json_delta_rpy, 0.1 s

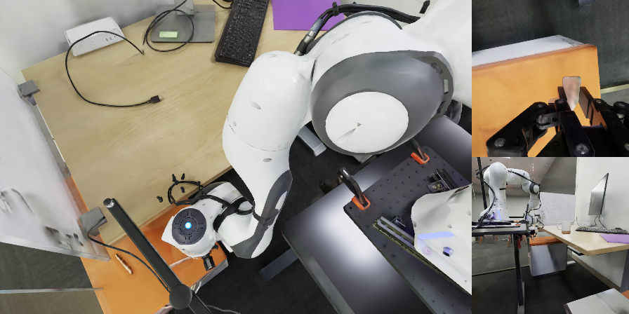R 294 461 -164, 0 0 -100, -98 17 0, 22. Camera 163 445 676, 37 -26 -89, -56 -83 1

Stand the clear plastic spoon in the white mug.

{"arm": {"position": {"x": 0.2, "y": -0.4, "z": -0.2}, "grip": 0.00}}
